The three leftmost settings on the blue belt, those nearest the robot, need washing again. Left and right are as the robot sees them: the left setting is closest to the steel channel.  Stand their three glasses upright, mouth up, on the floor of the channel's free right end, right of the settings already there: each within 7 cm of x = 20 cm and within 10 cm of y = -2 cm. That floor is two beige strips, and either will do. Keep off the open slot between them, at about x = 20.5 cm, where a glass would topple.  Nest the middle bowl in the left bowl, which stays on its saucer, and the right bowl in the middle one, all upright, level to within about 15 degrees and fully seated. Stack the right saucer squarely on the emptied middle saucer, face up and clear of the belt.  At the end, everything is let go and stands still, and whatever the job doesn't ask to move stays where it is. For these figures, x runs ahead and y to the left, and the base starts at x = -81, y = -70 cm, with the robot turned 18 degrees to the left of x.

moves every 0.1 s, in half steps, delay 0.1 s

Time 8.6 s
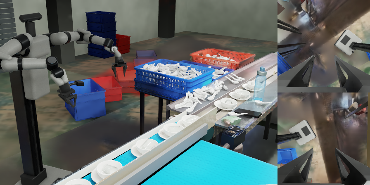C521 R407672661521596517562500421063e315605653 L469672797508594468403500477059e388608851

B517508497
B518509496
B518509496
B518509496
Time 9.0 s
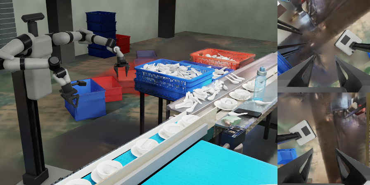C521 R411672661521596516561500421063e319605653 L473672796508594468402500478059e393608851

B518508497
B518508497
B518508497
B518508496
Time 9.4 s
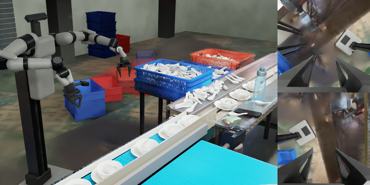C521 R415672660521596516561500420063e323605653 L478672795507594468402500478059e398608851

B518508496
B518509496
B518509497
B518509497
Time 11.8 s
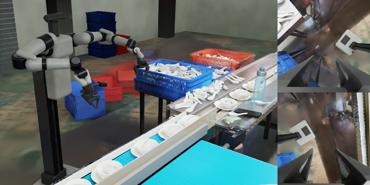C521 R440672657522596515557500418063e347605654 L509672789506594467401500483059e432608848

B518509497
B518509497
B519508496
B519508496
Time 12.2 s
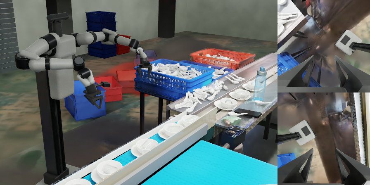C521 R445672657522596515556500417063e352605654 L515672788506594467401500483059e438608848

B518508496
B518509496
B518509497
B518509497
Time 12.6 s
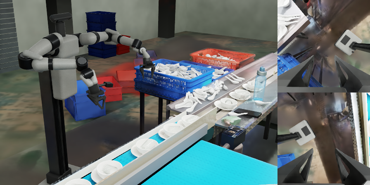C521 R449672656522596515556500417063e356605654 L520672787505594467401500484059e443608847

B518508497
B518508497
B518508496
B518508496
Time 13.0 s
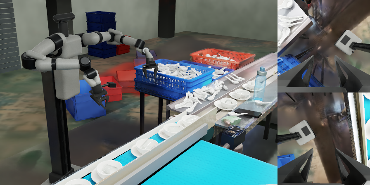C521 R453672655522596515555500417063e360605654 L525672786505594467401500485059e449608846

B518509496
B518509497
B518509497
B518509497
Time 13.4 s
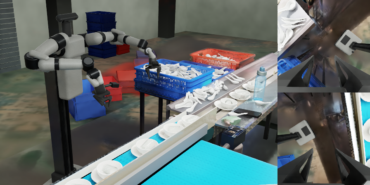C521 R457672655522596515555500416063e364605654 L529672785505594467401500486059e454608846

B518508496
B518508496
B518508497
B518508497
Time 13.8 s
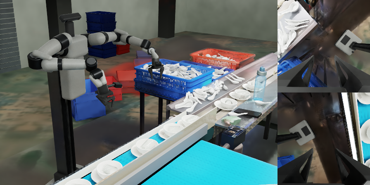C521 R461672654522596515554500416063e369605654 L535672783505594467401500486059e460608845

B518509497
B518509496
B518509496
B518509496
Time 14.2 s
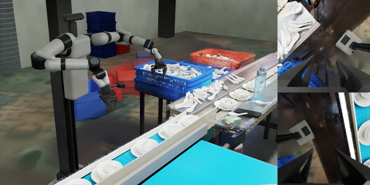C521 R465672653522596514553500415063e372605654 L540672782505594467401500487059e465608844

B518508497
B518508497
B518508497
B518509496
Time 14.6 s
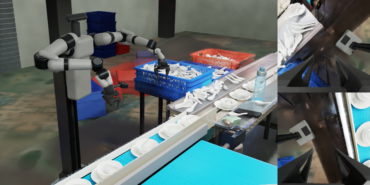C521 R469672652522596514553500415063e376605654 L545672781504594467401500488059e470608843

B518509496
B518509496
B518508496
B518508497
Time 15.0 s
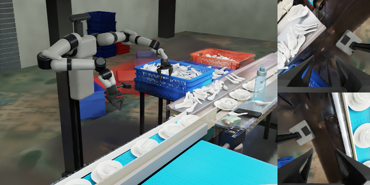C521 R474672651522596514552500415063e381605654 L550672779504594467401500489059e476608842

B518508497
B518509497
B518509496
B518509496
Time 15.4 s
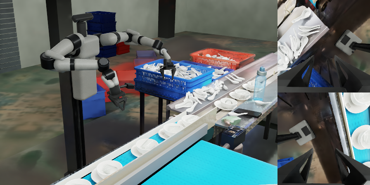C521 R478672651523596514552500414063e385605654 L555672778504594467401500489059e482608842

B518509496
B518508497
B518508497
B518508497
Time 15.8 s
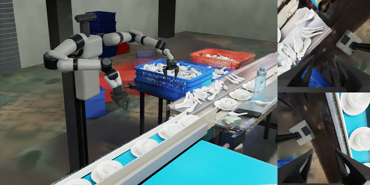C521 R481672650523596514551500414063e389605653 L560672777504594467401500490059e487608841

B518508496
B518509496
B518509496
B518509496
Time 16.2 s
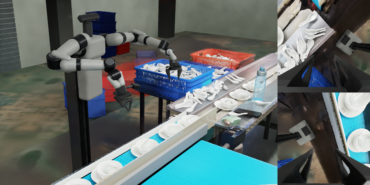C521 R486672649523596514550500414063e393605653 L565672775503594467400500491059e493608840

B518509497
B518508497
B518508497
B518508496
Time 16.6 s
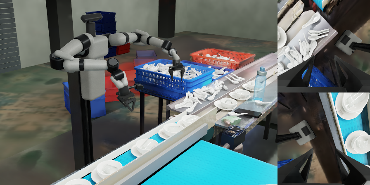C521 R490672648523596513550500413063e398605653 L570672773503594467400500491059e498608839

B518509496
B518509496
B518509497
B518509497
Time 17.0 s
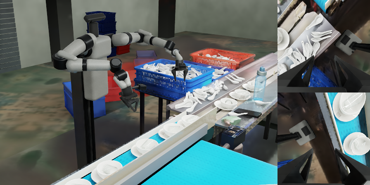C521 R494672647523596513549500413063e402605653 L575672772503594467400500492059e504608838

B518509497
B518508497
B518508496
B518508496
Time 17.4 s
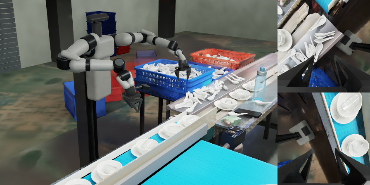C521 R498672646523596513548500413063e406605652 L580672770503594467400500493059e509608837

B518509496
B518509496
B518509497
B518509497
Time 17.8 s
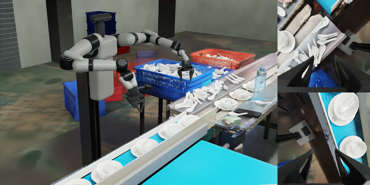C521 R502672645523596513548500412063e409605652 L585672769502594467400500494059e514608836

B518508497
B518508496
B518508496
B517509496
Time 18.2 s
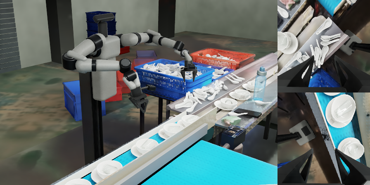C521 R506672644523596513547500412063e414605651 L590672767502594467400500494059e520608834

B517509497
B517509497
B518509497
B518508496
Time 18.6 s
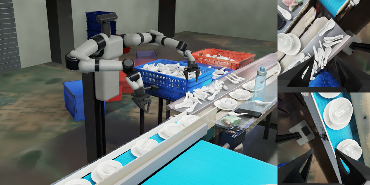C521 R510672643523596513547500411063e418605651 L595672765502594467400500495059e525608833

B518508496
B518508496
B518509497
B518509497
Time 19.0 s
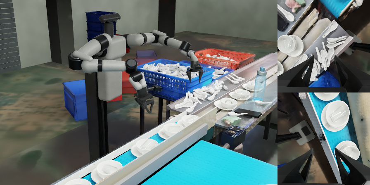C521 R514672642523596512546500411063e422605651 L599672764502594467400500496059e530608832

B518509497
B518509496
B518508496
B518508496
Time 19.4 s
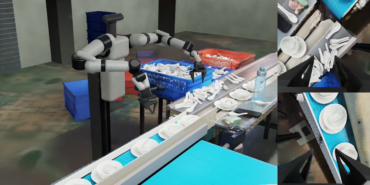C521 R518672640524596512545500411063e426605650 L605672762501594467400500496059e536608831

B518508497
B518509497
B518509497
B518509496
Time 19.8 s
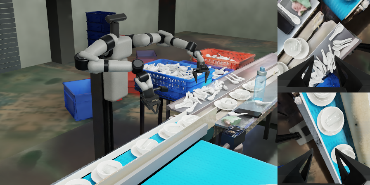C521 R522672639524596512545500411063e430605649 L609672760501594467400500497059e541608829

B518509496
B518509496
B518509496
B518508497
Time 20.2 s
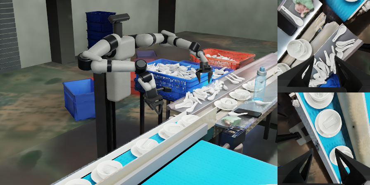C521 R526672638524596512544500410063e434605649 L615672758501594467400500498059e547608828

B518508497
B518508497
B518509496
B518509496
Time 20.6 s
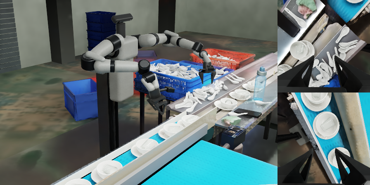C521 R530672637524596512543500410063e438605648 L619672756501594467400500499059e552608827

B518509496
B517509496
B517509497
B517508497
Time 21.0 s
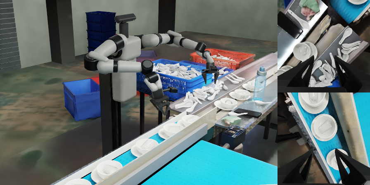C521 R534672635524596512543500410063e442605648 L624672754500594467400500499059e557608825

B518508497
B518508496
B518509496
B518509496
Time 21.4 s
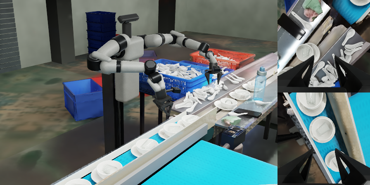C521 R538672634524596511542500409063e447605647 L629672752500594467400500500059e563608824

B518509497
B518509497
B518509497
B518509496
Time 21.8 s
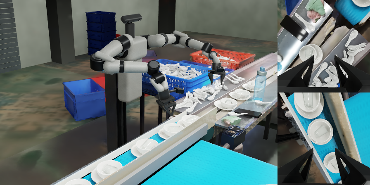C521 R542672633524596511541500409063e451605646 L634672750500594467400500501059e568608822

B518508496
B518508496
B518508497
B518509497
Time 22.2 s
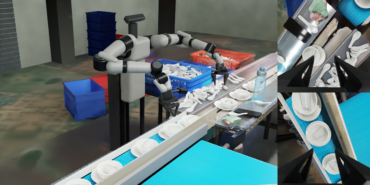C521 R546672631524596511541500409063e454605646 L638672748500594467400500501059e573608821

B518509497
B518509496
B518509496
B518509496
